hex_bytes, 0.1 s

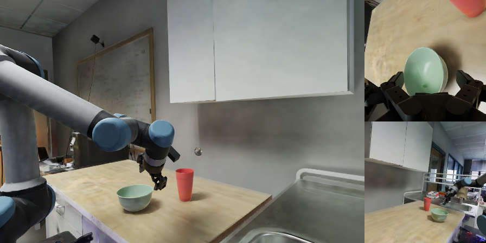R -135 249 800, -26 69 67, 66 64 -40, 85. Camera 386, 0 4 100, 100 2 0

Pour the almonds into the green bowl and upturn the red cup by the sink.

8407FD7DD8AB84C767001
